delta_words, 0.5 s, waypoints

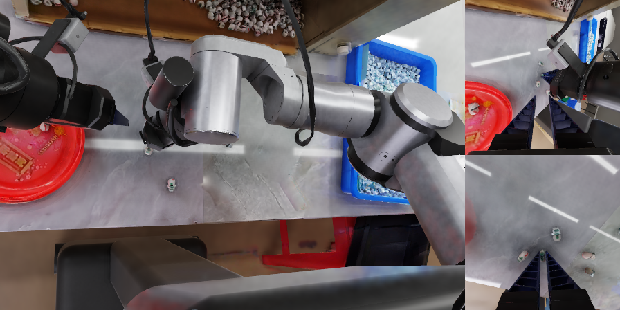R 172 702 111, 0 100 -1, 89 0 46, 13. L 66 602 115, 71 71 4, 70 -70 -16, 28. Camera 715, 40 91 10, 92 -40 0

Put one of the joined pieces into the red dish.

R right 8 up 39 away 16 tipnear 2 cw 4 tipleft 9 close 13 L right 0 close 1
